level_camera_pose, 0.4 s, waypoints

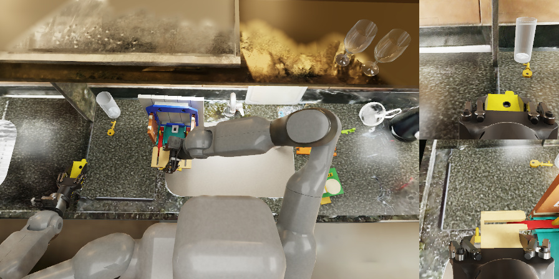R -166 1110 301, -50 87 3, 5 -1 100, 79. L -519 1144 290, 4 48 88, 100 -1 -4, 55. Camera 1217, 1 94 33, 100 -1 0
R458777325450587503505499600079 L370786323504548588600499496055

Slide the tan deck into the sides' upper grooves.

R458778328451587503505499600067 L370786322504549587600500496042
